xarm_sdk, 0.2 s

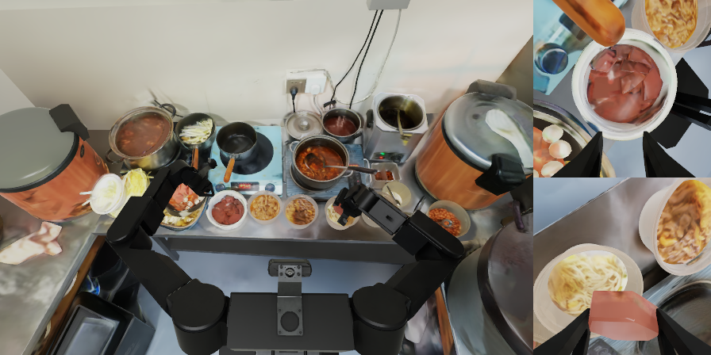R 453 -226 165, 15 29 -94, 46 82 33, 51. L 498 288 193, -4 -44 -90, -71 -62 34, 32. Camera -86 38 1331, 50 2 -87, 2 -100 -1
right.set_servo_cartesian([452.6, -226.2, 165.1, 160.8, -0.5, 151.0])
right.set_gripper_position(437)
left.set_servo_cartesian([498.4, 287.5, 192.6, 159.4, -16.3, -42.5])
left.set_gripper_position(272)

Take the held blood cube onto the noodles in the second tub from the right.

right.set_servo_cartesian([449.1, -232.9, 119.8, 171.4, 6.1, 154.2])
right.set_gripper_position(431)
left.set_servo_cartesian([501.0, 352.9, 173.8, 168.2, -5.7, -41.2])
left.set_gripper_position(265)
